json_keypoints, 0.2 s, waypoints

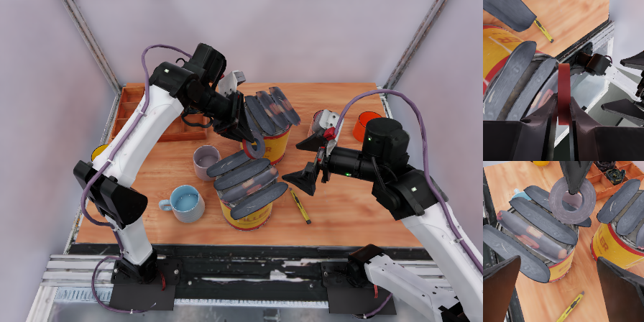R 205 -96 308, 39 88 -28, 92 -40 4, 85. L 276 8 298, 4 -72 -69, -17 -69 70, 12. Camera -118 12 854, 51 2 -86, 2 -100 -2
{"right": {"points": [157.6, -201.5, 341.6, 156.4, -75.4, 306.1, 252.8, -117.1, 310.3]}, "left": {"points": [271.5, 94.8, 381.1, 273.1, -2.6, 309.2, 278.6, 19.4, 286.7]}}

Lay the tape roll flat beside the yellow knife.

{"right": {"points": [156.6, -201.7, 343.9, 154.9, -75.3, 308.6, 252.5, -117.2, 313.8]}, "left": {"points": [257.7, 83.2, 384.1, 254.0, -18.5, 319.7, 259.2, -7.0, 304.2]}}
